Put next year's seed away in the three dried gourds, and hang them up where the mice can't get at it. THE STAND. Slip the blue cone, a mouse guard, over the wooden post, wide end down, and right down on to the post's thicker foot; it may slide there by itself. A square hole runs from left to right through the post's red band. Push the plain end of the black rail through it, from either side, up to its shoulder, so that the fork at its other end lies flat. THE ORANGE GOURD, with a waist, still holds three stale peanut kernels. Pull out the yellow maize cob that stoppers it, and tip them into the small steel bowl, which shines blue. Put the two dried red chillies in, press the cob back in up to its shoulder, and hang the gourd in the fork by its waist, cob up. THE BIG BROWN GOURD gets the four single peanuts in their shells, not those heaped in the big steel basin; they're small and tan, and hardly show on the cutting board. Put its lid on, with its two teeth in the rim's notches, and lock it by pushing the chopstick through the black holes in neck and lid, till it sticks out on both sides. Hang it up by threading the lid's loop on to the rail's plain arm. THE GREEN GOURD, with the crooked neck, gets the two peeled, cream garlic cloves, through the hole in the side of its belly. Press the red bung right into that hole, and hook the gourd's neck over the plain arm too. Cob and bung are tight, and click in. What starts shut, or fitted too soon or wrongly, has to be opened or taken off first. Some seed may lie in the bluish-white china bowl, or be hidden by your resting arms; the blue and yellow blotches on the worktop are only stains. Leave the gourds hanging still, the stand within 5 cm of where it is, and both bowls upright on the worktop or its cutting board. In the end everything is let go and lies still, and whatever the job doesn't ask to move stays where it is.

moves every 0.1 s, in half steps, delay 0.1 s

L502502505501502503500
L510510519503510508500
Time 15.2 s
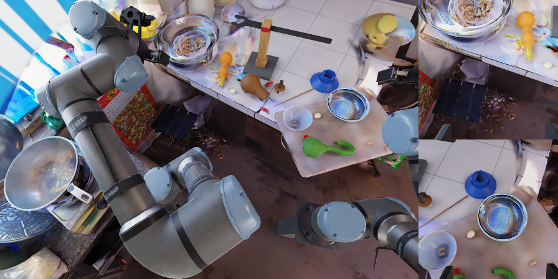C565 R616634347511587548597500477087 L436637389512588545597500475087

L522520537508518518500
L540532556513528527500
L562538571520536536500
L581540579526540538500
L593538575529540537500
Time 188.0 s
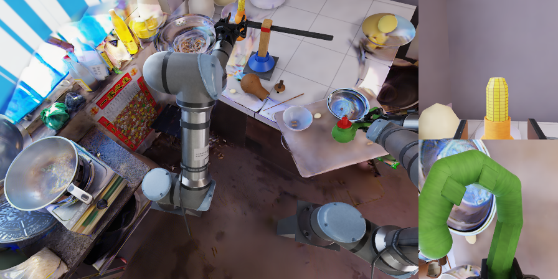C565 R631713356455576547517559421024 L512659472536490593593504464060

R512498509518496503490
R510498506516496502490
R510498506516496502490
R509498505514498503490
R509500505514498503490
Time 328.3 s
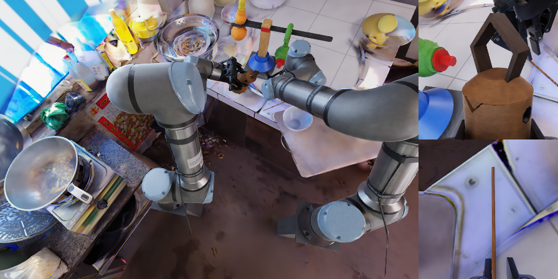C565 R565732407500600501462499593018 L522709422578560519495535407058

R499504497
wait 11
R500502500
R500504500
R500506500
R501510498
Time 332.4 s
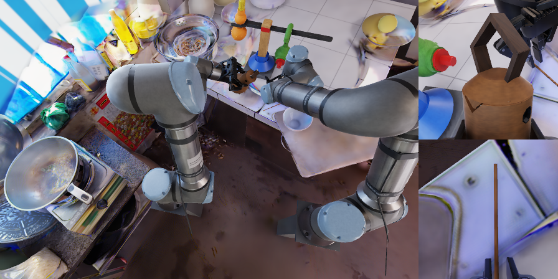C565 R565738406500600501462499593018 L522709422578560519495535407058

R501512496
R503514499
R503514499
R503514499
R503514497
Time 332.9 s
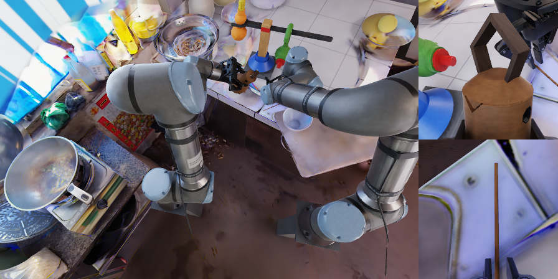C565 R565739406500600501462499593018 L522709422578560519495535407058

R501512496
R501512496
R501512496
R501510498
R501512498
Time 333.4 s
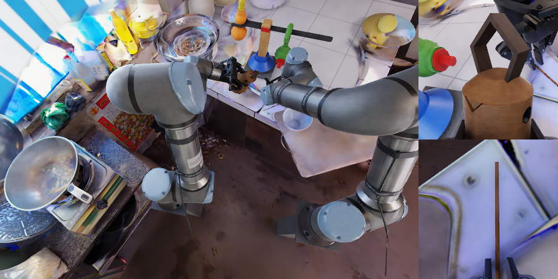C565 R565740406500600501462499593018 L522709422578560519495535407058

R501512498
R501510498
R501512496
R501512496
R501510496
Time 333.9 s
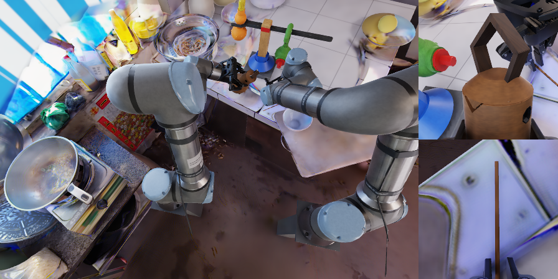C565 R565741406500600501462499593018 L522709422578560519495535407058

R501508498
R501508498
R501506498
R501506498
R501504498
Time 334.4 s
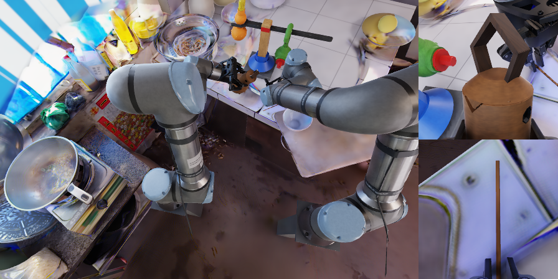C565 R565742406500600500462499593018 L522709422578560519495535407058

R500500500
hold
R500498500
R501496498
R501494498
R501494498
R500494500500500500482
R500492500500500500482
R499494502502500501482
R499494502
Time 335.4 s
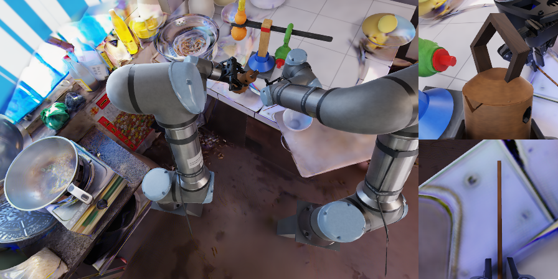C565 R565741406500600500462500593011 L522709422578560519495535407058

R513450505505498504500
R524408509510494506500
R554376517520488514500
R577358523529482520497
R595350531536478525497
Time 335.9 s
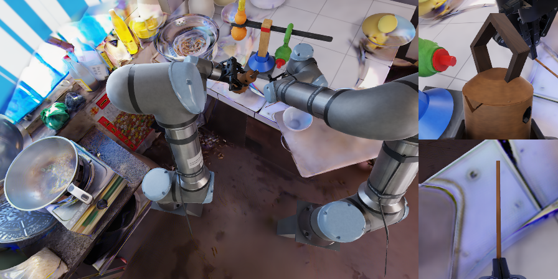C565 R567732407497600504460495592004 L522709422578560519495535407058

R580386525529482520497
R587386525533480521497
R592382527534478522497
R602370531540476524497
R611360535543474527497
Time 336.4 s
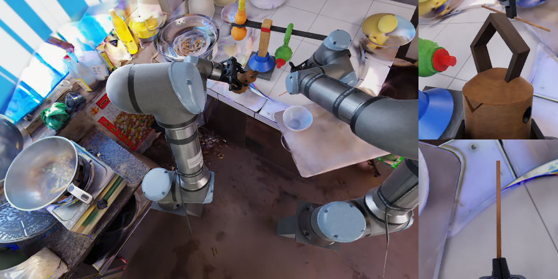C565 R580713412484597520453474584004 L522709422578560519495535407058

R588390528534480522497
R590384528536480523497
R572406524530484518497
R563420520525486514497
R544444515518490509497
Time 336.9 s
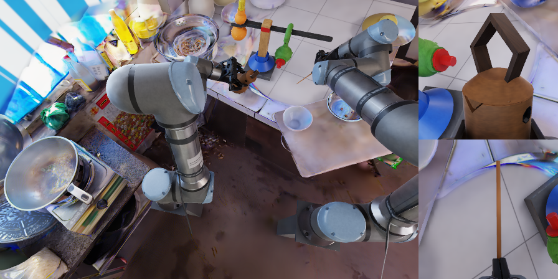C565 R595694416468588536448452571004 L522709422578560519495535407058

R528464511510494506497
R515480506506496502497
R507490503
R504496501
hold
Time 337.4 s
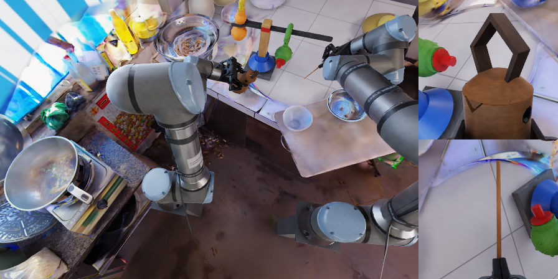C565 R598689417465585539448448567004 L522709422578560519495535407058

hold
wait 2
L527494491500504500490
L600478464499514502490
L693458423499526502490
L772440374502536501490
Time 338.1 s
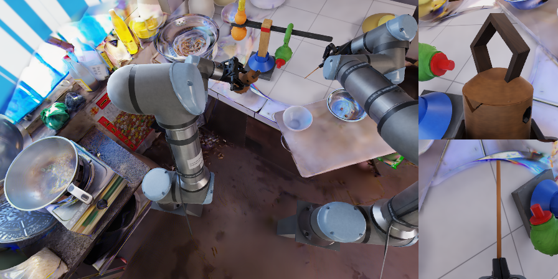C565 R599689417465585539447448567004 L526708421578560517493535407058

L733448387500532500490
L742444364503532499490
L671460397501524498490
L644464406501520498490
L594476436500514500490
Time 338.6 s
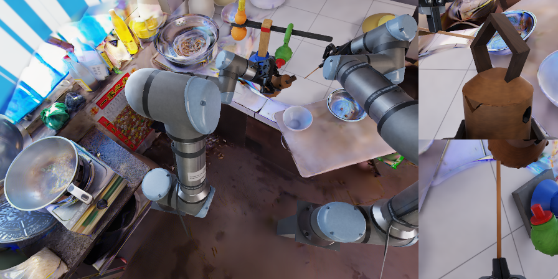C565 R599689417465585539448448567004 L561700404580560504478536409058

L559486459500508500490
L532492478
L515498489
L506500496
hold
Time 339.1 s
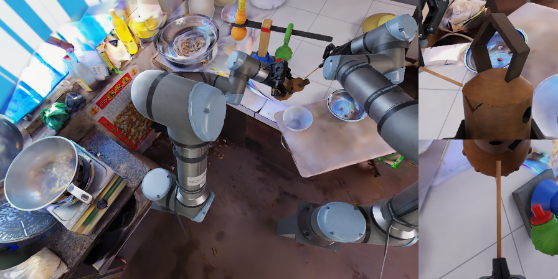C565 R599689417465585539447448567003 L570698397580560501474536410058

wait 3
R499502497
hold
R498502495501500503497
R496500494
R496500494
R496500494
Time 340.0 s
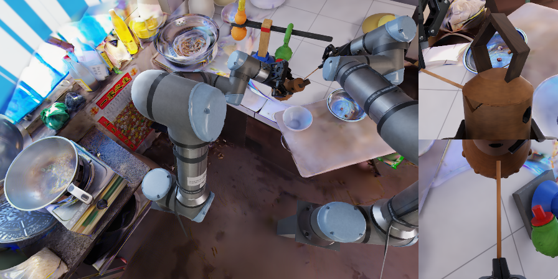C565 R598690417465585539448448567003 L570698397580560501474536410058

R496500494
R496500494
R496500494501500503497
R498498495
R497498497
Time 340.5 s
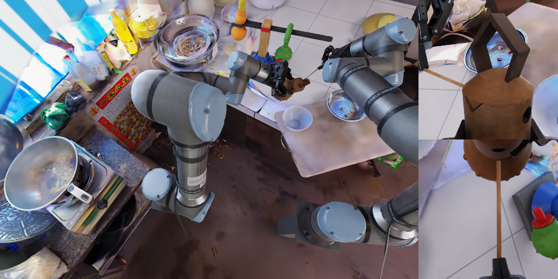C565 R598690416464585539448447567003 L570698397580560501474536410058

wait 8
R498502499
R496502499
R495502496
R495502496
R493502495
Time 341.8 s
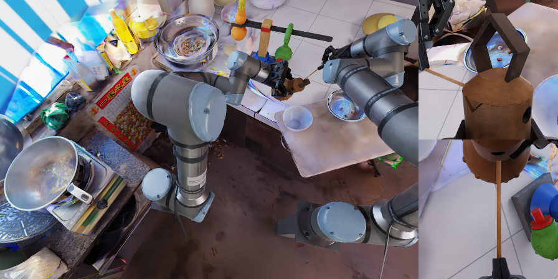C565 R597690415464584540449446567003 L570698397580560501474536410058

R493502495
R493502497
R493500497
R493500497
R493500495
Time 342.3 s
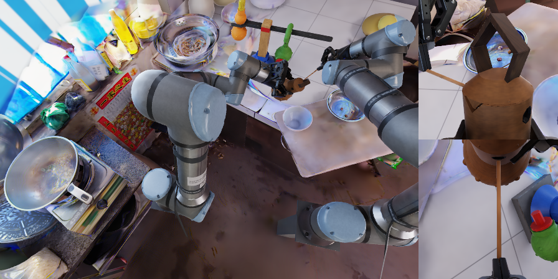C565 R596690415464584540449446567003 L570698397580560501474536410058

R493500495
R491500495
R491500495
R491500495
R491500495
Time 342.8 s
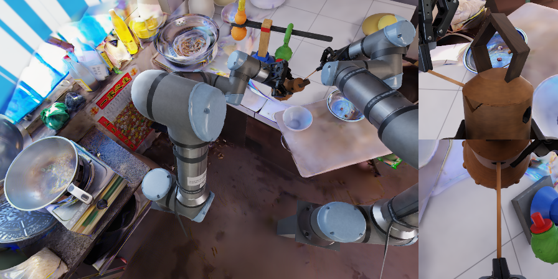C565 R595690414464584540449446567003 L570698397580560501474536410058

R493500495
R493500495
R493500495
R491500495
R491500495
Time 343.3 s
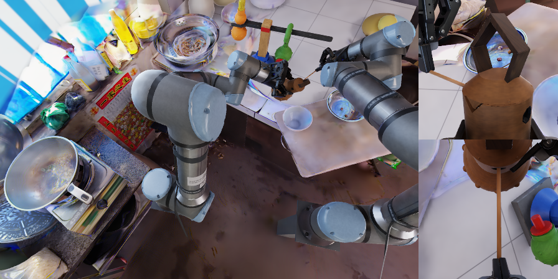C565 R594690413464584540449446567003 L570698397580560501474536410058

R491502495
R491502495
R493502495
R493500495
R493500495
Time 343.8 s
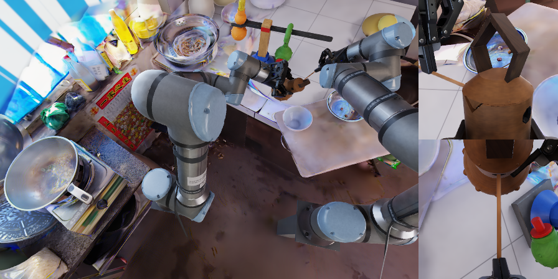C565 R593690412464584540449446567003 L570698397580560501474536410058

R491500495
R491500495
R491500495
R491500495
R493500495
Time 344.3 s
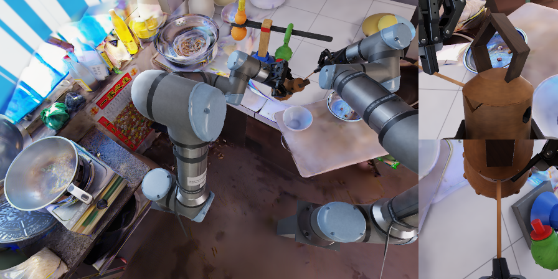C565 R593690412464584540449446567003 L570698397580560501474536410058

R493500495
R493500495
R491500495
R491500495
R491500495
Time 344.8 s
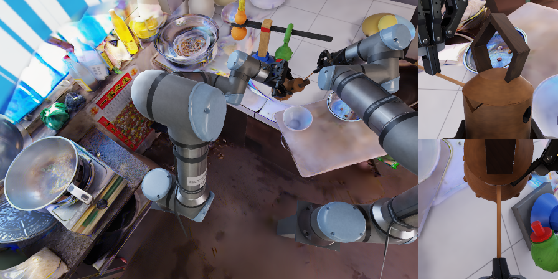C565 R592690411464584540449446567003 L570698397580560501474536410058

R491500495
R493500495
R493500495
R493502495
R493502495
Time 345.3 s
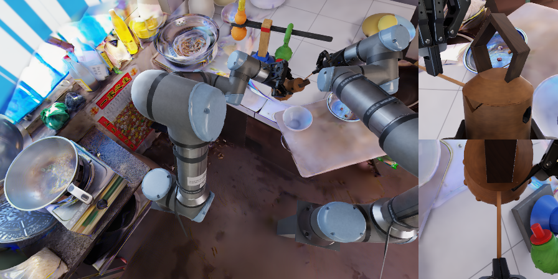C565 R591690410464584540449446567003 L570698397580560501474536410058

R491502496
R491500496
R491500495
R491500495
R493500495
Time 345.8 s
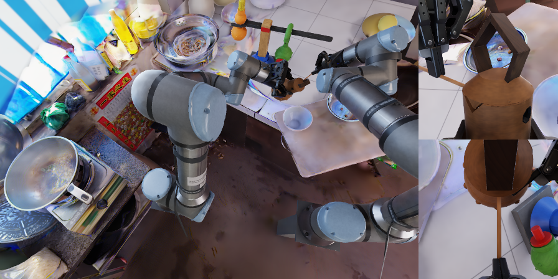C565 R590690409464584540449446567003 L570698397580560501474536410058

R493500495
R493500495
R491500495
R491500495
R491500495
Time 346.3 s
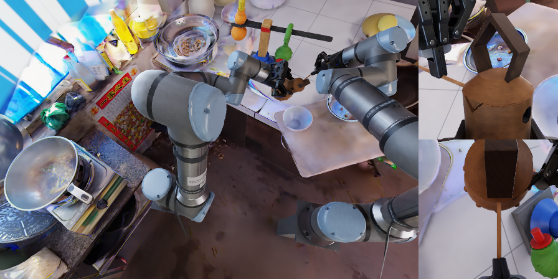C565 R589690408464584540449446567003 L570698397580560501474536410058

R493500495
R493500495
R493500495
R493500495
R493502495
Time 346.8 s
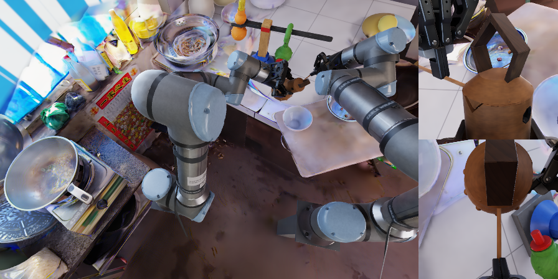C565 R588690408464584540449446567003 L570698397580560501474536410058

R493502495
R491502495
R491500495
R491500495
R491500495
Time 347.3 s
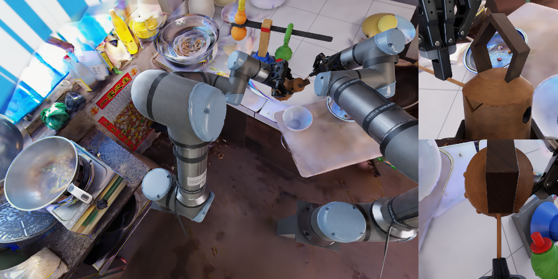C565 R587690407464584540449446567003 L570698397580560501474536410058

R493500495
R493500495
R493500495
R491500495
R491500495
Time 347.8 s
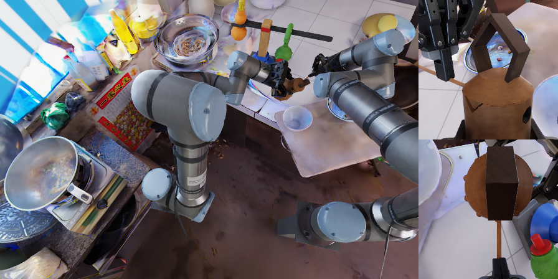C565 R586690406464584540449446567003 L570698397580560501474536410058

R491500495
R491500495
R493500495
R493500495
R493500495
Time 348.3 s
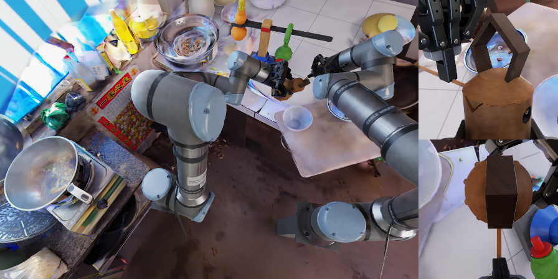C565 R585690405464584540449446567003 L570698397580560501474536410058

R493502497
R491502496
R491502495
R491500495
R491500495
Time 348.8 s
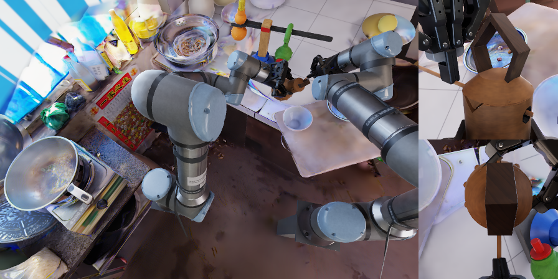C565 R584690405464584540449446567003 L570698397580560501474536410058

R493500495
R493500495
R493500495
R493500495
R491500495
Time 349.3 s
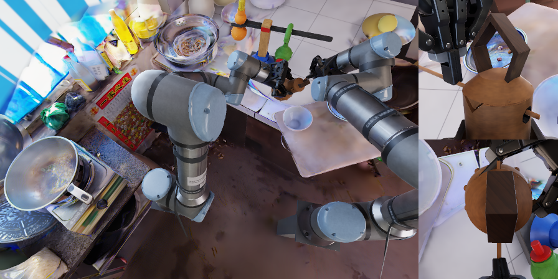C565 R583690404464584540449446567003 L570698397580560501474536410058

R491500495
R491500495
R491500495
R493500495
R493500495
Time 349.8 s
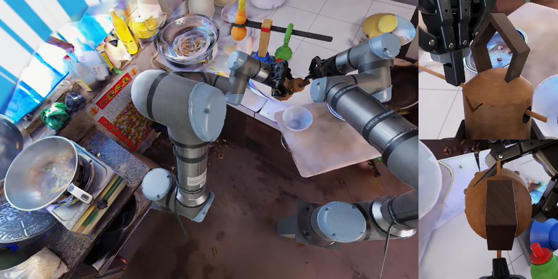C565 R582690403464584540449446567003 L570698397580560501474536410058

R493502495
R491502495
R491502495
R491500495
R493500495
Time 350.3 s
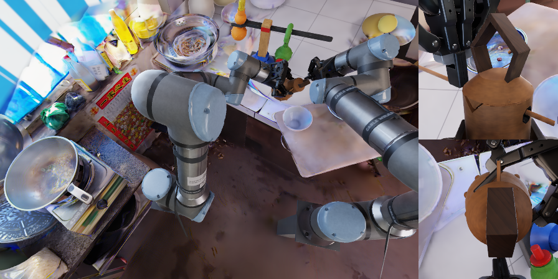C565 R581690402464584540449446567003 L570698397580560501474536410058

R493500495
R493500495
R491500495
R491500495
R491500495
